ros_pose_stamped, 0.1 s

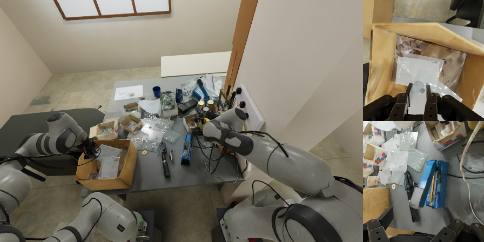R 415 -108 283, 23 47 -85, -7 -87 -49, 88. L 335 519 254, 0 -2 -100, 98 22 -1, 26. Camera -114 -21 1082, 64 1 -77, -2 -100 -3
right_pose: {position: {x: 0.4145, y: -0.1083, z: 0.2828}, orientation: {x: -0.961, y: 0.063, z: -0.106, w: 0.249}}
right_gripper: {position: 0.0882}
left_pose: {position: {x: 0.3352, y: 0.5191, z: 0.2538}, orientation: {x: 0.626, y: 0.780, z: -0.008, w: 0.006}}
left_gripper: {position: 0.0259}

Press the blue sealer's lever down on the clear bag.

right_pose: {position: {x: 0.4145, y: -0.1083, z: 0.2827}, orientation: {x: -0.961, y: 0.063, z: -0.106, w: 0.249}}
left_pose: {position: {x: 0.3342, y: 0.5310, z: 0.2236}, orientation: {x: 0.626, y: 0.780, z: -0.004, w: 0.003}}
left_gripper: {position: 0.0000}
